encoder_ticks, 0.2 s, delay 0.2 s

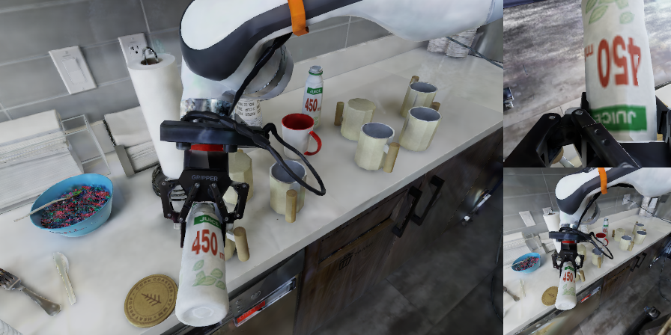R joints 1 37 38 -86 20 101 50, 462 450 146, -55 41 -73, 42 89 18, 57. Camera 187 505 521, 67 -36 -65, -51 -86 -5
2058,2465,2481,1070,2270,3200,2616,57

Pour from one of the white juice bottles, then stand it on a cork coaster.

2115,2313,2455,895,2154,3402,2646,18
